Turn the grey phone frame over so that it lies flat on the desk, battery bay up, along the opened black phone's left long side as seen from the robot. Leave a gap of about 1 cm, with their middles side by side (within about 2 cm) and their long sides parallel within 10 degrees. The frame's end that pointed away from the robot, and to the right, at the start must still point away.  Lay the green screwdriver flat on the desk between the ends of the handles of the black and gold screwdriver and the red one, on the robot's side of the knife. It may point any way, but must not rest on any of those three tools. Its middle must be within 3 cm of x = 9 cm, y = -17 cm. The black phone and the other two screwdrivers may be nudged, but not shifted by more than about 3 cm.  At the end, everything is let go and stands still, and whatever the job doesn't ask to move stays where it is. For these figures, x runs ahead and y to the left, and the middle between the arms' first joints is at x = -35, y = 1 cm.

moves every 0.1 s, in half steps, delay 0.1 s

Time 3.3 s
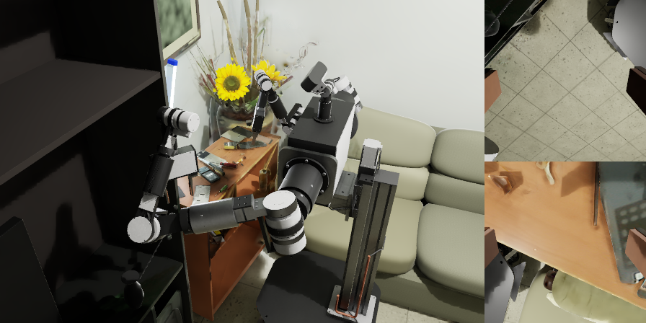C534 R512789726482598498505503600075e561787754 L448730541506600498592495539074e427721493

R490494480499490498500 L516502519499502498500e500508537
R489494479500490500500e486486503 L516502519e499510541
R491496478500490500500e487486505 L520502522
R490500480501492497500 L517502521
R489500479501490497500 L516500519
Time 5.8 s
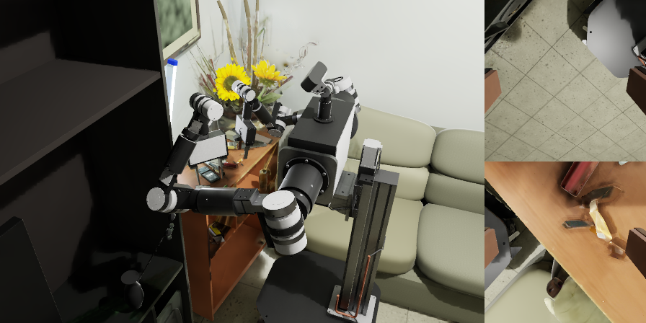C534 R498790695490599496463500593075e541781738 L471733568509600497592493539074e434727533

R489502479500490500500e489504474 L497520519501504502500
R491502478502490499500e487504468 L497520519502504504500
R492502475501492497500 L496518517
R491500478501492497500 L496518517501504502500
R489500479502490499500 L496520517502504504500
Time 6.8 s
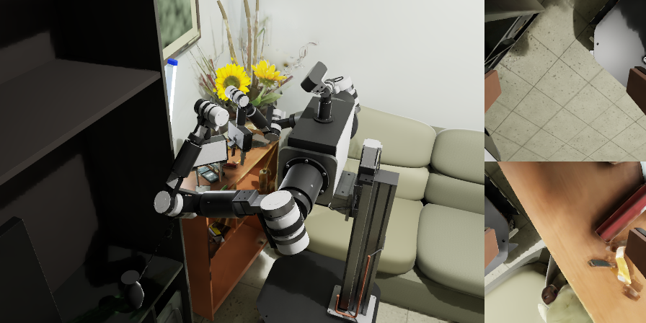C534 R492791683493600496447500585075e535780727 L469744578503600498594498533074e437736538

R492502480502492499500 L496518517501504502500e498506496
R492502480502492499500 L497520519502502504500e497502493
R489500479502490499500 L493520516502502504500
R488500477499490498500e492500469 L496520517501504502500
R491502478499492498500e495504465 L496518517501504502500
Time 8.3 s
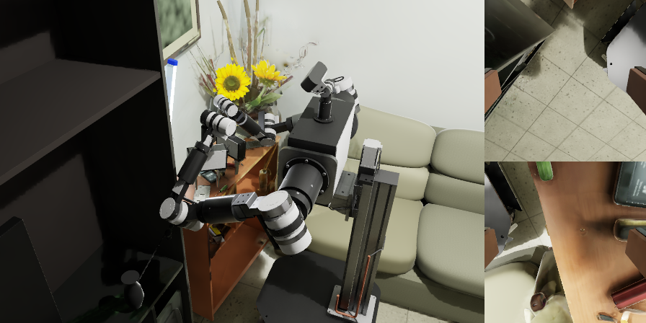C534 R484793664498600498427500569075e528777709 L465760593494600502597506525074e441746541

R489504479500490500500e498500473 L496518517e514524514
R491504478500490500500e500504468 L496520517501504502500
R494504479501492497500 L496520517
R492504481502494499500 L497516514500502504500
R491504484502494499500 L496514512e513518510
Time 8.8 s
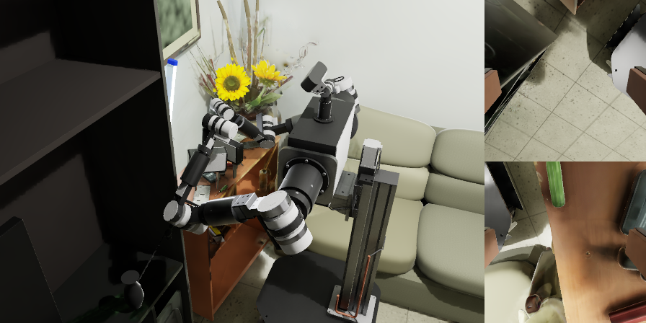C534 R482794659498600498423500563075e527776704 L464765597491600503597508522074e443750542

R494504485502494499500 L496514512501502502500e515522509
R495504487500494500500 L499514513
R496504491 L499510509
R496502491500496500500e503504480 L499508507501502502500
R494502491502494499500e502504478 L497508508
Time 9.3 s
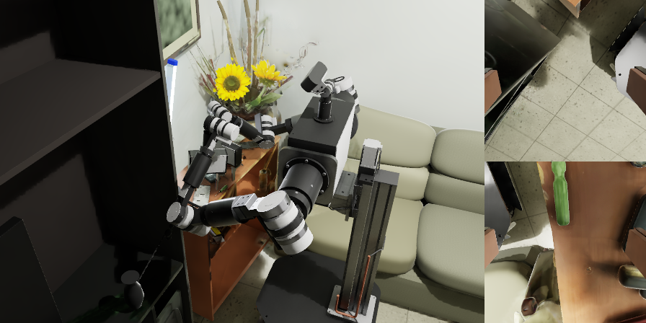C534 R480795656499600499420500560075e527775702 L463768600489599504597510521074e445753544

R496504491 L496508506e509514507
R497502493500498500500 L498508505501502502500e512516508
R497502493500496500500 L501508508
R497502493 L500506506
R498500494 L500506504
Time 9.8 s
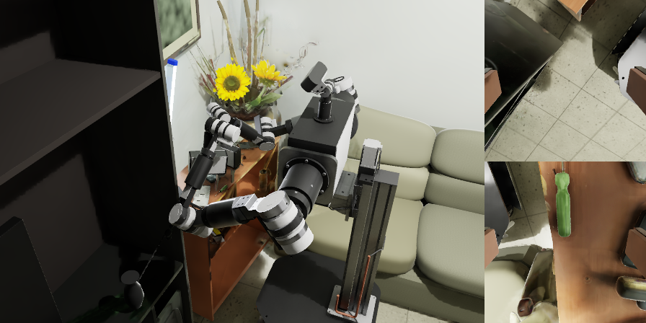C534 R479796654500600499418500557075e527775699 L463770602488599504597510520074e446755544

R498500496500498500500 L498506505
R498502496 L497504503501502502500
R498502496500498500500e503502486 L499504503
R498500496500496500500e502502484 L499504503e509510507
R498500494 L499502503e509510507
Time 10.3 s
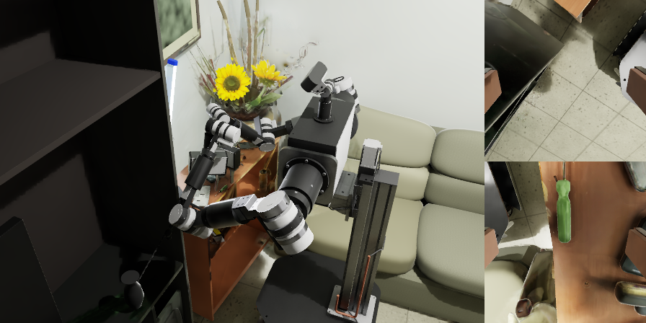C534 R478796653500600499417500555074e527775697 L462771603488599505598511519074e447756544

R498502496 L502504504
R498502496 L499504503
R498500496501498497500 L499504503
R499500498 L499504503
R498500496 L499502503501502502500
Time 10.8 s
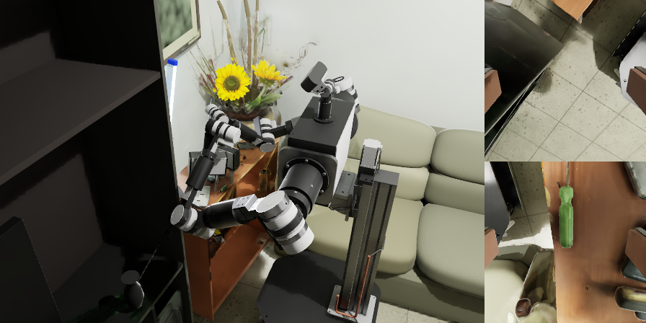C534 R478796652501600499416501555075e527775696 L462772604488599505598511519074e448757545

L499502503
R499500498500498500500 L499502503
R499502498 L499504503
R499502498 L499504503
Le507508506
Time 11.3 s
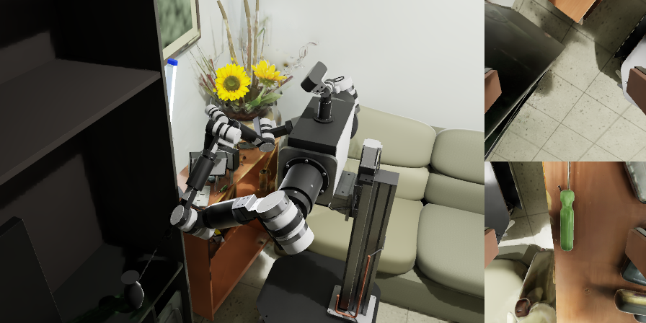C534 R478796651501600499416501554074e527775695 L462773604487599505598512518074e448757545

Re503504492 Le507506506
Re503504492
hold
hold
hold
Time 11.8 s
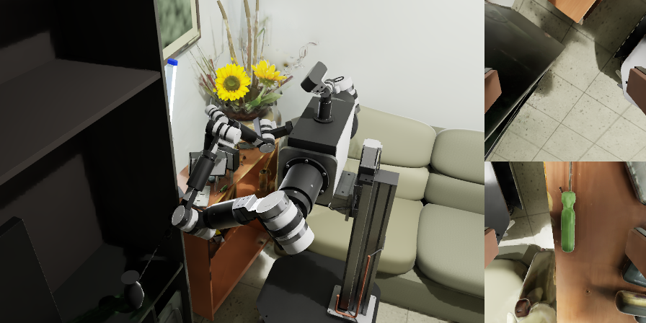C534 R478796651501600499416501554074e527775694 L462773604487599505598512518074e448758545

hold
hold
hold
R500502500500498500460
R498506501500498500460
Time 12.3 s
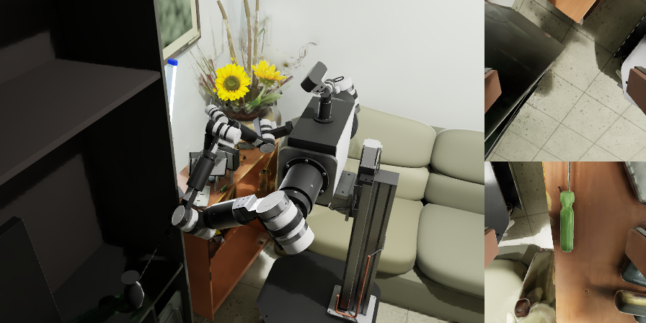C534 R478797651501600499415501553046e527775695 L462773604487599505598512518074e448758545

R499512503501500502474
R500518504501500502487
R502520504500500500494
R502518504
R500516504
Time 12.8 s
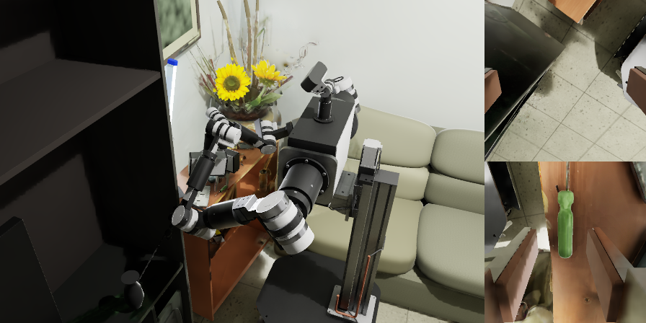C534 R478801652500600500416500553028e529777695 L462773604487599505598512518074e448758545

R500514504
R499512503
R501508502
R501508502
R501510502
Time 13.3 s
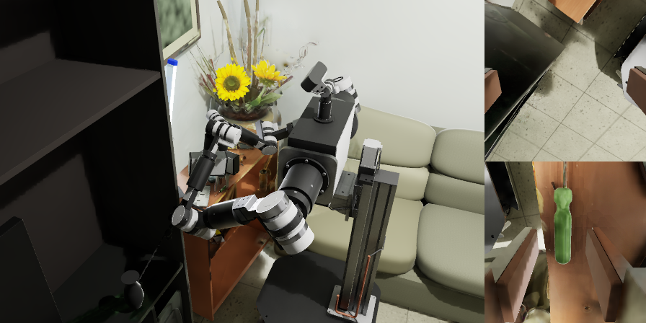C534 R478803653500600500416500553027e530779696 L462773604487599505598512518074e448758545

R501510502500498500500
R500510500
R500508500
R501508502
R499506503
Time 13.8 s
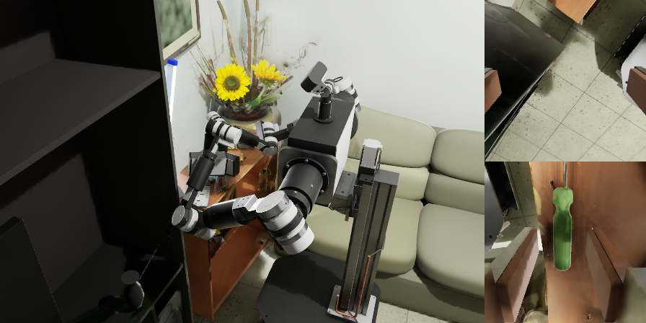C534 R478806653500600499415500553027e531780696 L462773604487599505598512518074e448758545

R498504501
R500506500
R500506500
R500504500
R500504500
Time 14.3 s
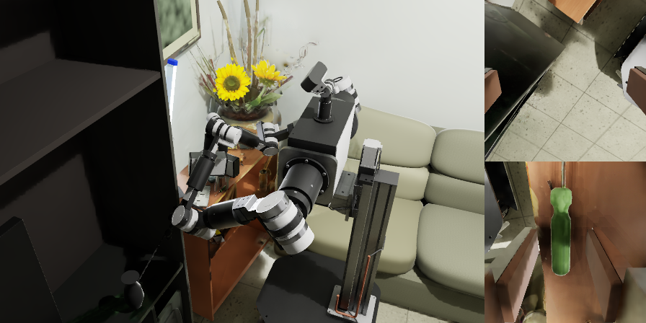C534 R478807653500600499415500553027e531781697 L462773604487599505598512518074e448758545

R500506500
R500506500
R500506500
hold
R501504502
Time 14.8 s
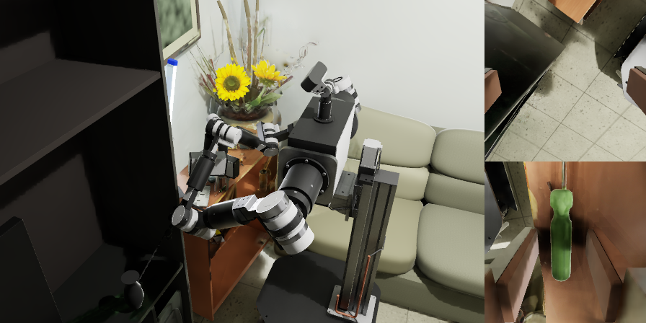C534 R478808653500600499415500553027e532782697 L462773604487599505598512518074e448758545

R501504502
R500504500
hold
hold
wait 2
R500502500500500500479
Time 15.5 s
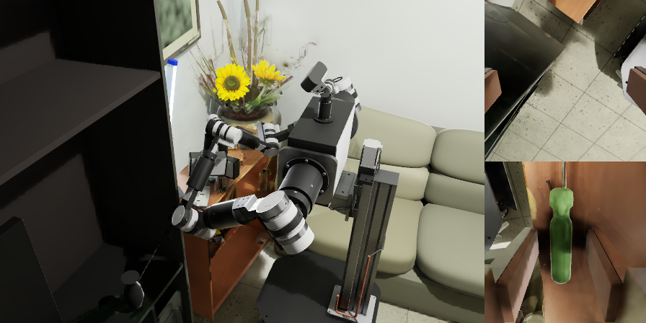C534 R478809653500600500415500553027e532782697 L462773604487599505598512518074e448758545

R500500500500500500479
R500500500500500500495
hold
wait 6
R500494500 L501502502
R501490502 L500502504
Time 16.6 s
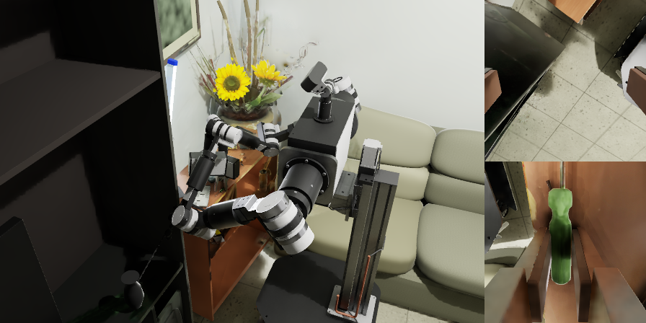C534 R478808653500600500415500553011e531781697 L462773605487599505598512518074e449758546

R500482506500496500490 L501508513499504498500
R502476510 L500514522
R501482508500496500490 L500510517
R502486510500494500490 L500510515497502499500
R504484516500494500490 L499514520497504499500
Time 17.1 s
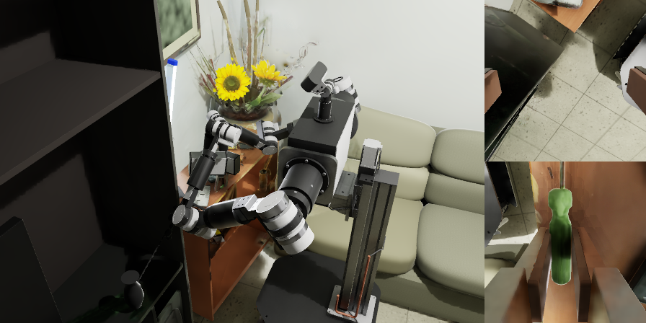C534 R478804655500600500413500549011e530780699 L462776609488599505598511516074e449758547

R502486516500492500490 L500514522499504498500
R502488516500492500490 L500514522
R506488519500492500490 L498514522499504498500
R506490519500492500490 L500514522
R504496520501494502490e505506507 L500514522499502498500e515508516
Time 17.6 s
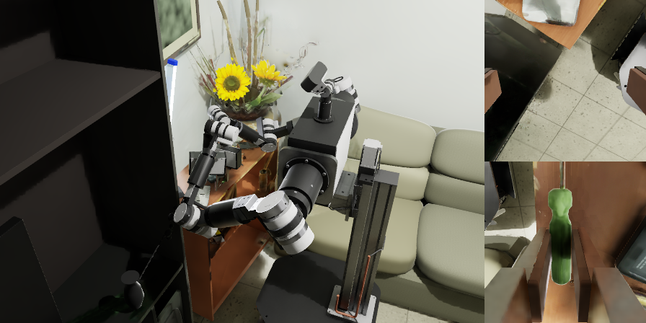C534 R480801661500600500409500542011e530779703 L462780616490599504599509512074e451758549

R505498522501494502490e507508506 L501514523499504498500e515508516
R506500519500492500490 L501514523499504498500
R506500521499492498490 L500514522497504499500
R507500523499492498490 L500514522
R505502522500492500490 L498514522499502498500
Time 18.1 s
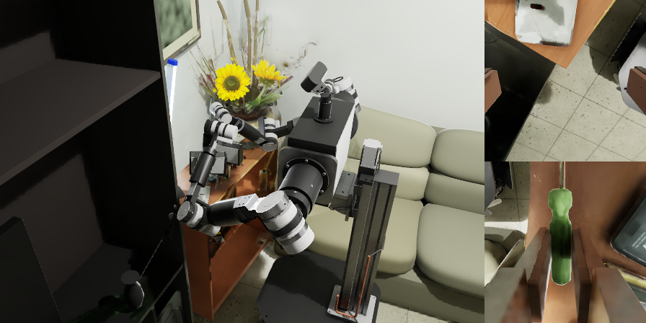C534 R481800666500600500406501535011e531780706 L462783621492600503599508509074e453758552

R505502522500492500490 L500514522498504496500
R506500521500492500490 L500514522
R506500521500494500490e509510505 L498514522499502498500
R505502522500494500490e510510504 L500514522499504498500
R506502521500492500490 L500514522e515504516
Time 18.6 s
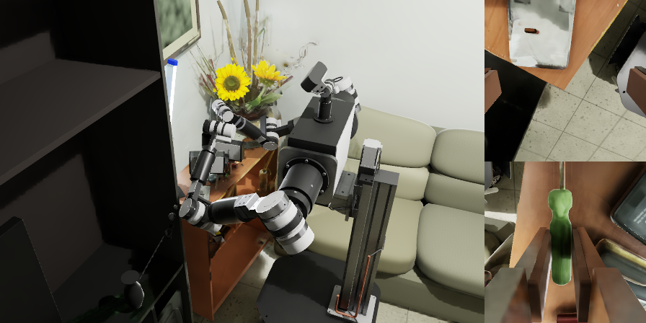C534 R483801672500600500404500527011e533782711 L462788628494600503600506506074e455757555

R507500523500492500490 L498514522499504498500e516504517
R505500522500492500490 L501514523
R505500522500492500490 L500514522499502498500
R506500521500494500490e509508505 L497514520497504499500
R506502521500494500490e510510503 L497514519
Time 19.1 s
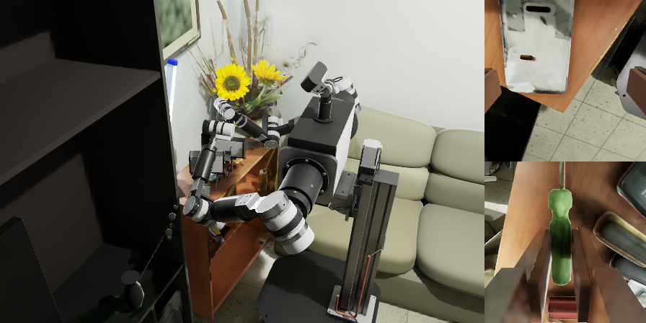C534 R485801678500600500402500521011e534783715 L461791633496600502600504502074e457757558

R506504519500492500490 L493516516499504498500
R506506519500492500490 L491516515
R503504512 L493508509
R502504510500496500490 L492508507499502498500
R503508512 L491512510
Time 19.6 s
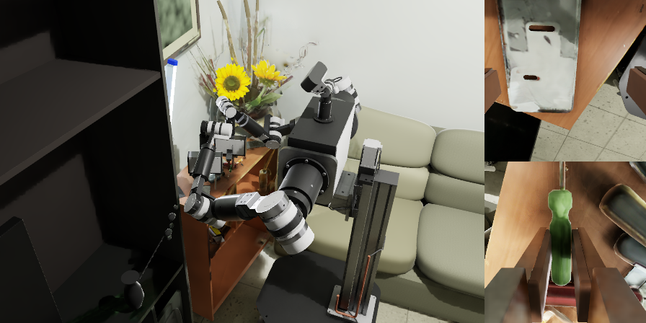C534 R486802682500600500401500515011e536785717 L459795637497600501600503500074e458756560

R502508510500496500490e509510496 L493512509e509506507
R503508507e508510493 L492510507500502500500e509506507
R504510505500498500490 L494510507
R502508506500496500490 L494510507499502498500
R502508506 L494508507
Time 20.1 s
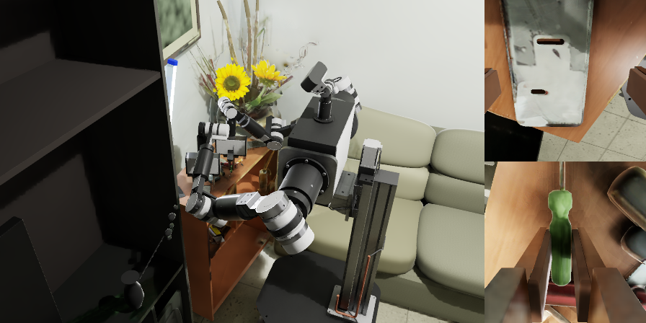C534 R486804684500600500401500511011e538786718 L457798639498600501600502498074e459756561

R501504502 L497504503
R500504500 L497504503
R501506502 L496506506500502500500
R501506502 L496506506
R501506502e506508487 L497506503
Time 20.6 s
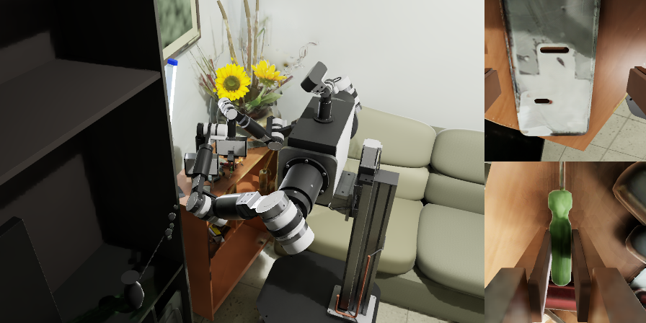C534 R487806685500600500401500511011e539787718 L456799640499600501600501497074e459755561

R501506502500498500490e506508487 L497504503
R500504500 L497504503497502499500
R500504500 L497504503
L497502503
R500502500 L499502503
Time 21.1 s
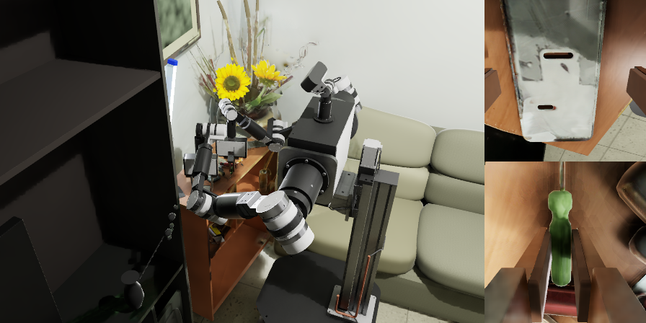C534 R487807685500600500401500510011e540789717 L456800641499600500600501496074e460755562

R500504500 L499502503e507508501
L497502503
R501502502 L499504503
R500504500 L497504503
R500504500e503506486 L497504503
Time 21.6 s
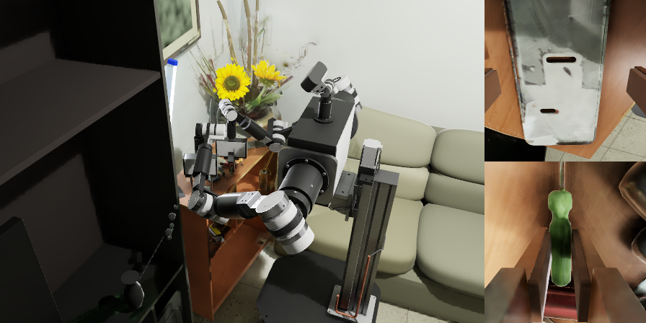C534 R487808685500600500401500510011e541789717 L455801642499600500600501496074e461755563

R500504500e503506486 L499504503
R501504497 L499504503500502500500
R500502500 L496502502
R500504500 L496502502
L499502503
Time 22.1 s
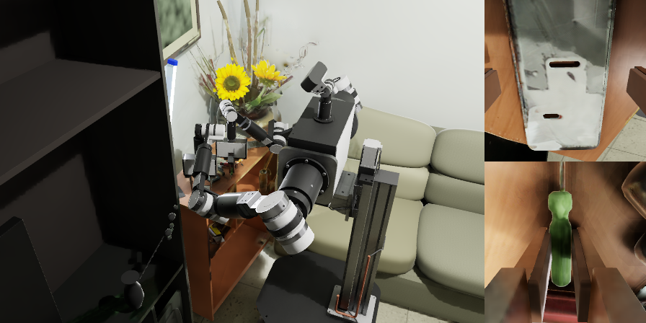C534 R487809685500600500401500510011e541790716 L454802642499600500600501495074e461755563

hold
hold
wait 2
R500500500500500500514 L500502500
R500500500500500500514 L500504500
R500498500500500500505 L500510500
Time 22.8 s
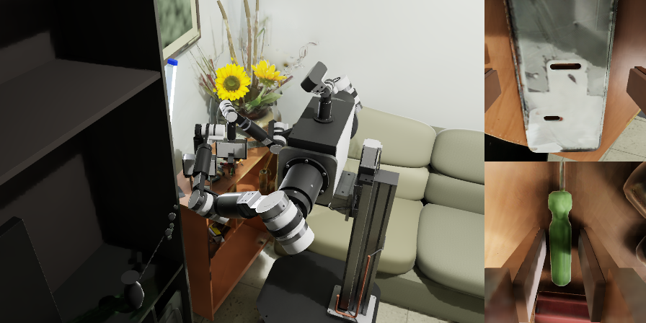C534 R487809685500600500401500510024e541790716 L454802643499600500600501495074e461755563

L497514499
R500488500498500501500 L497514499
R500482500495500504500 L499512498499500498500
R498482501495500504500 L499512498
R500484500497500503500 L500512500
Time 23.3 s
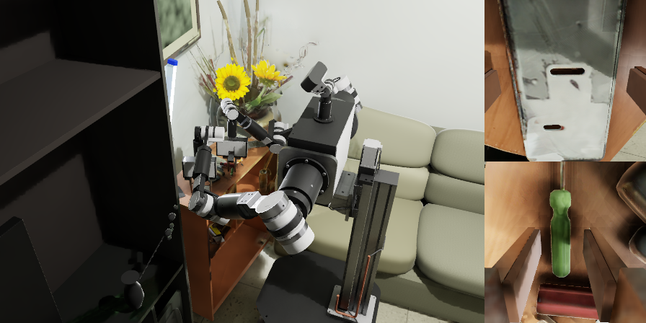C534 R487806685498600497401498510024e541790716 L454806642500600500600500495074e461756563

R499484498495500504500 L500510500
R500486500 L500508500
R500492500 L500506500
R500492500497500503500 L499504498
R500490500495500504500 L499504498
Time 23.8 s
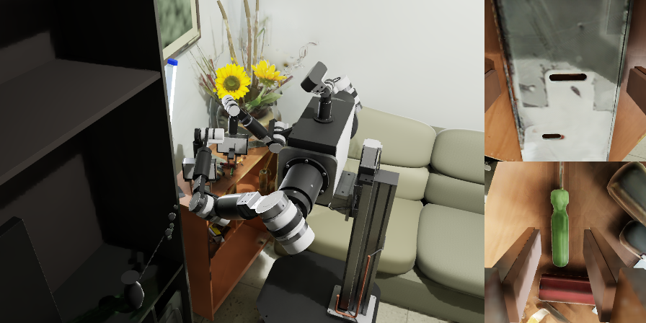C534 R487803685496600494401496510024e541789716 L454807642500600500600500495074e462757563

R500490500e503504490 L500504500e506512500
R500492500496500502500e502502488 L500504500e507512501
R499492498 L503504501
R500494500496500502500 L502504499
R500494500
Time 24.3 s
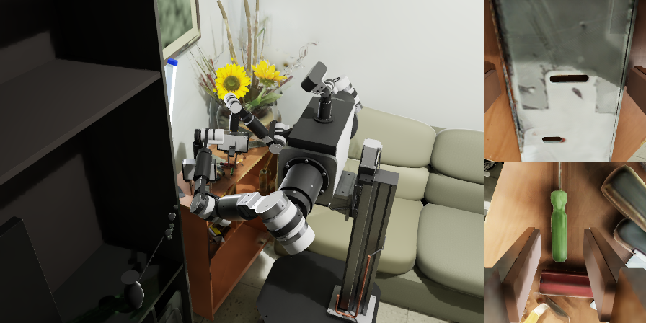C534 R486801685494599491401495510024e541790715 L454808642500600500600500495074e462758563

R500494500499500503500
R499494498 L500502500
R500496500498500501500
R500494500 L500502500
R500494500496500502500 L500504500
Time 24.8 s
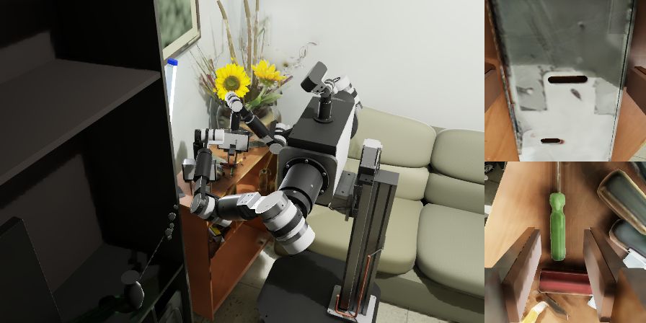C534 R487799685493599490401494510024e541790715 L454808642500600500600500495074e462759563

hold
R500498500
R500496500499500503500
R500494500 L500502500
R500494500496500502500
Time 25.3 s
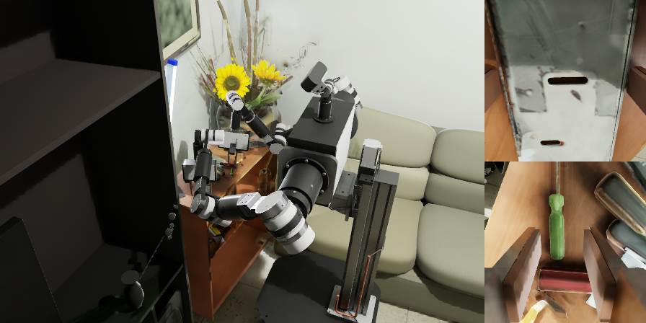C534 R486798685491599488401492510024e541790715 L454809642500600500600500495074e463759563

R500494500 L500502500
hold
hold
hold
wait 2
L500502500502498499486
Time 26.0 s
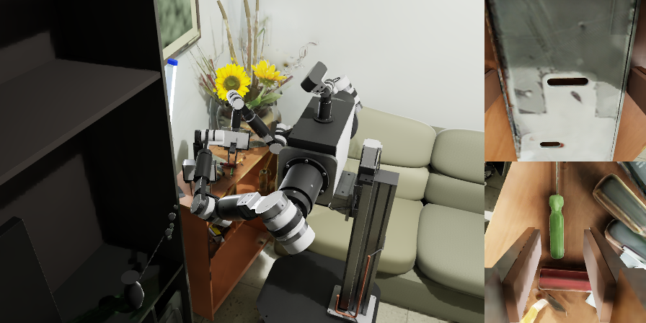C534 R486798685490599487401492510024e542790716 L454809642500600500600500495074e463759563

L500500500502498499486
L500500500500500500492
L500500500500500500492
L500500500500500500492
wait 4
R500498500499500503540 L500498500
